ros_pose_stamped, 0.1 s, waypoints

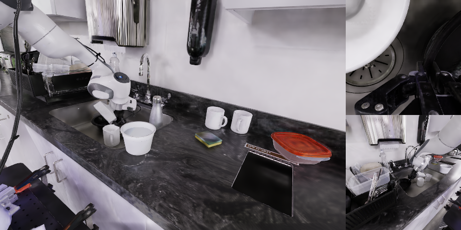R 608 261 45, 22 42 -88, 1 90 43, 14. Camera 31 -470 490, 79 48 -38, 55 -83 8
pose: {position: {x: 0.6083, y: 0.2606, z: 0.0447}, orientation: {x: 0.027, y: 0.970, z: 0.218, w: 0.105}}
gripper: {position: 0.0139}

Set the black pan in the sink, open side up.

pose: {position: {x: 0.6065, y: 0.2609, z: 0.0482}, orientation: {x: 0.029, y: 0.970, z: 0.217, w: 0.105}}
gripper: {position: 0.0000}
